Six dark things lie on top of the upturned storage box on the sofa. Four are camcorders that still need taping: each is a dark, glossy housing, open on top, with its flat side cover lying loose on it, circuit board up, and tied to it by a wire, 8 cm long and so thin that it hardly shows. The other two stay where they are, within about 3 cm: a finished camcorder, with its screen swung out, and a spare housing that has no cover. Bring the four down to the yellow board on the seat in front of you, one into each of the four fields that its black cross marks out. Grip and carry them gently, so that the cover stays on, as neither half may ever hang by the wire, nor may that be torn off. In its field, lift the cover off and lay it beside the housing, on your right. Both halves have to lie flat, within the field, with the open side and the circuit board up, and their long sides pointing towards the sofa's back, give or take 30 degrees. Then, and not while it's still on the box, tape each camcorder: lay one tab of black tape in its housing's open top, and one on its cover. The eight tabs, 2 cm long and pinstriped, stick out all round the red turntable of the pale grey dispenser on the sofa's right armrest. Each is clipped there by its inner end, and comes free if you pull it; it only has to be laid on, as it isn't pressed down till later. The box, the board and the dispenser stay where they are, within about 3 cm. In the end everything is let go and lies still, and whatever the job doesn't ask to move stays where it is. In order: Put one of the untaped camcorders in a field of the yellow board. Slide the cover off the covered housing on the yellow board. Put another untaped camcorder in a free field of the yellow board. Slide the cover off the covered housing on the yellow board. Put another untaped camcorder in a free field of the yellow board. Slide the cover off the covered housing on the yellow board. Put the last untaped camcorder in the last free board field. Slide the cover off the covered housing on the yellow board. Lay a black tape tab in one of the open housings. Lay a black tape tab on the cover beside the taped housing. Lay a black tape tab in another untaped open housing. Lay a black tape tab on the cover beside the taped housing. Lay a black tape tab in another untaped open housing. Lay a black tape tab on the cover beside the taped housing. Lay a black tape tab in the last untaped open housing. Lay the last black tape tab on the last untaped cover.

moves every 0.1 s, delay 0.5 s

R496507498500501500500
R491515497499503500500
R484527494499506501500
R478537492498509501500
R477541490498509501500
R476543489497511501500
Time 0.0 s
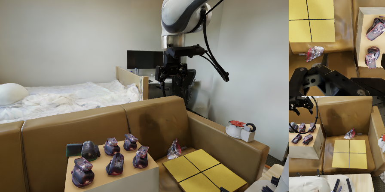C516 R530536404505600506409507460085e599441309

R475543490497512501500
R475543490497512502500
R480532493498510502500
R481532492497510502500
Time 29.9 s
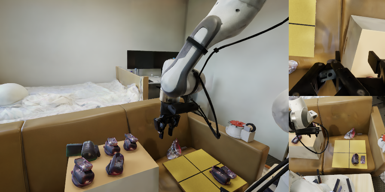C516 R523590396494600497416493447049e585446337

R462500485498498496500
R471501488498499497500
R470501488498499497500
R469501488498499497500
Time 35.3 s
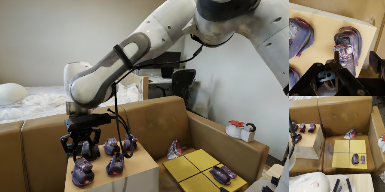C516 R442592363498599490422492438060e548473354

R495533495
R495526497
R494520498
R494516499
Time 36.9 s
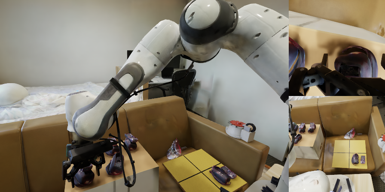C516 R444617358502599487421494439085e540485356

hold
hold
R502501499
R502500499
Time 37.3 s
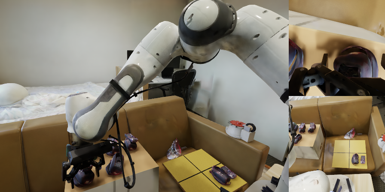C516 R443618358501599487421493439085e540485357

R502500499
R502500499
R502499500
R502499500
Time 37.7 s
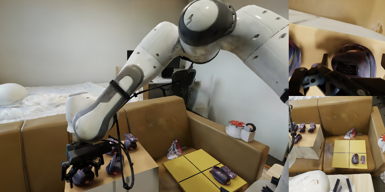C516 R442618358499599488421492439085e540485357

R502499500
R501499500
R501498501
R501498501
R501498501
R501498501
R501498501
R501498501
R501498501
R501498500
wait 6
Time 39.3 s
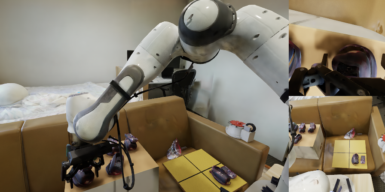C516 R443618358499599488421492439085e540485357

hold
R500500500499500499460
R500500500499500499460
R500500500499500499460
R500500500499500499460
R500500499499500499460
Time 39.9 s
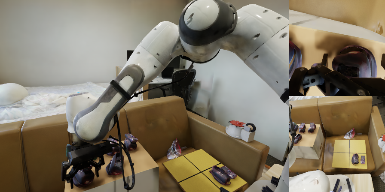C516 R443618358500599488421492439085e540485356

R500500499499500499460
R500494500
R500488501
R499474503
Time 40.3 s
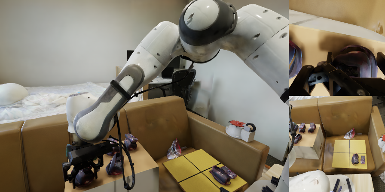C516 R443618358500599488421492439073e540485357

R498460504
R498449505
R500442505
R511448506
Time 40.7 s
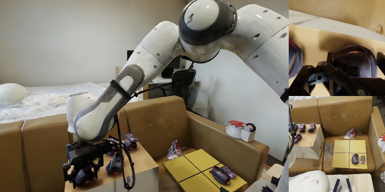C516 R444617358500599488421493439073e541484356

R521457507500499501490
R536472508
R546484508500500500490
R547490507
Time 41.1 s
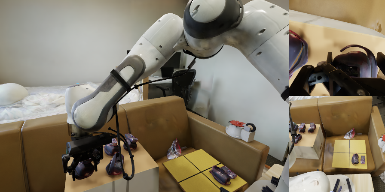C516 R443606360501599487420493440073e544479356

R546494507500501502490
R545495506501501503490
R546495507501501504490
R534494504501500504490
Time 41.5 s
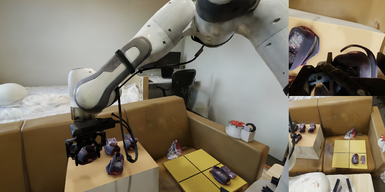C516 R450596364502599488420494441073e550471355

R534493505501500504490
R535493505502500504490
R539493507502501504490
R530493505502500504490
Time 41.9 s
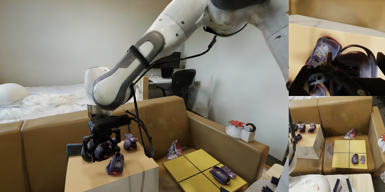C516 R464596367503599488418496443073e558464354

R531493506502501504490
R533493507502501504490
R538493509502501504490
R528492507502500504490
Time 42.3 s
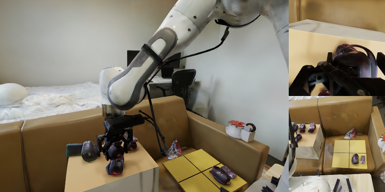C516 R476597370503599488417496444073e564459352

R530492508503500504490
R531492509503500504490
R536493510503501504490
R527492509503500504490
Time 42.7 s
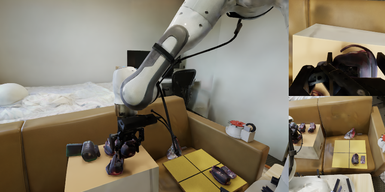C516 R489597373503599488415496447073e570455348

R529492510504500504490
R530492511504500504490
R536493512504501504490
R527492511504500504490
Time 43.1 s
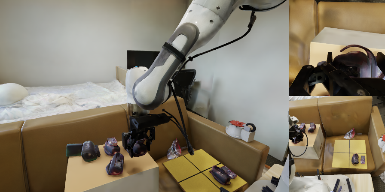C516 R499597375503599489414497449073e574452346

R529492512504500504490
R530492513504500504490
R536493515504500504490
R527493514505500503490
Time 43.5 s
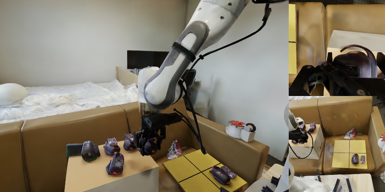C516 R510597377503599489413497451073e578449342

R529493516505500503490
R531493516505500503490
R536493518505501503490
R528493516505500503490
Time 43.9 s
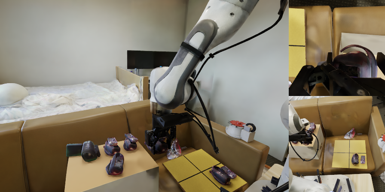C516 R523597380502599489412497453073e582446337

R529494517505500503490
R531496517506500503490
R537497519506500503490
R528497516505500503490
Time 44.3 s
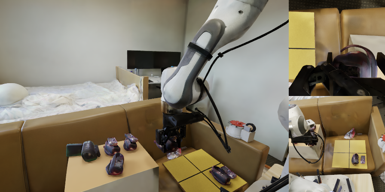C516 R534598382502599490411497455073e585445333

R528502516505500502490
R528508516505500502490
R532514517505500502490
R524512516505499502490
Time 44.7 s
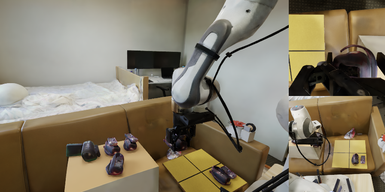C516 R544598385502600491410498457073e587444331

R521520515504499502490
R519527515504499502490
R521535515504500502490
R513530513503500502490
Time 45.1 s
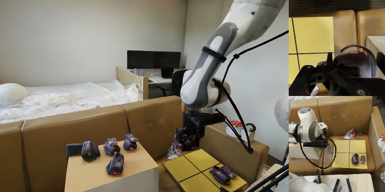C516 R554600387501600492408498460073e589444332

R509535511503501503490
R506538511503501503490
R506544511503501502490
R501536511502501502490
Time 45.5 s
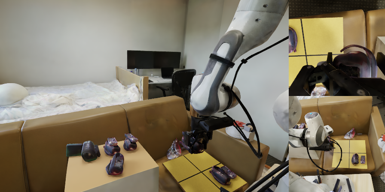C516 R563606389502600495408500460073e590445338

R500540512
R500543513503501501490
R502549513504501501490
R500541512503500501490
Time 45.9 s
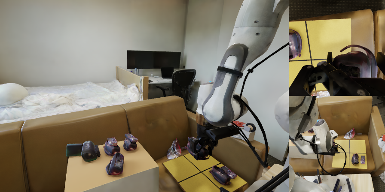C516 R570616389501600496407500463073e591450350

R500544511503500501490
R501547512503501501490
R502551512504501501490
R501542511503500501490
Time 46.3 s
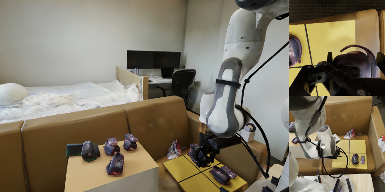C516 R572626389501600496406499465073e586458361

R500546510503501500490
R499548511503501500490
R499553511504501500490
R499543510504501501490
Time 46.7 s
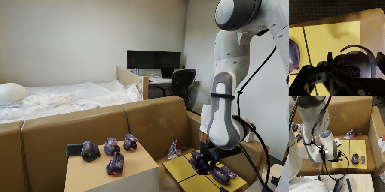C516 R574637388500600497406499467072e579468372

R499545509504500501490
R498544510504500501490
R498542511504500500490
R496536510503500500490
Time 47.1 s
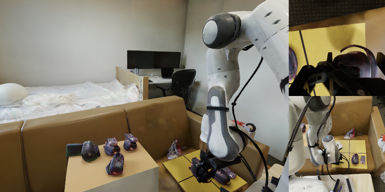C516 R575648388501600497405500468072e574480380

R495532509503500501490
R494527509503500501490
R494524508503500502490
R494521508503499502490
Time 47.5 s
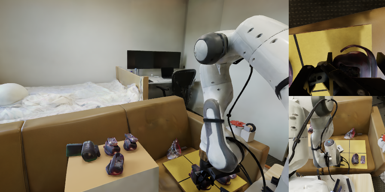C516 R576659388501600497405500469072e571492385

R494518507503499502490
R494516507503500502490
R494516506503500502490
R494516506503500502490
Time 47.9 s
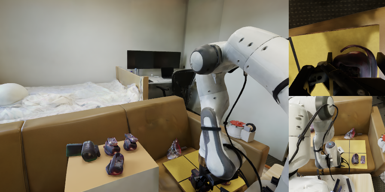C516 R576666389502600497405501470072e569500387

R494516505503500502490
R494513505503500501490
R494510505503499501490
R494507506503499501490
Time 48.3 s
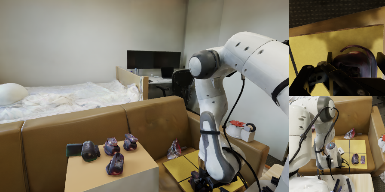C516 R576670389502600498405501470072e569504388

R494506506503499502490e499508501
R494505506503499502490
R495505505502499502490
R496505504
